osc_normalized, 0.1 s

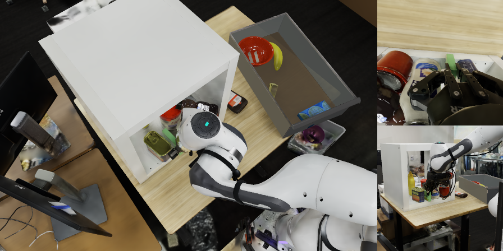R 480 177 96, 30 2 -95, -8 100 0, 19. Camera 172 392 1031, 34 -28 -90, -64 -76 -1

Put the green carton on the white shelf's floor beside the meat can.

[0.000, 0.000, 0.000, 0.000, 0.000, 0.000, 1.00]
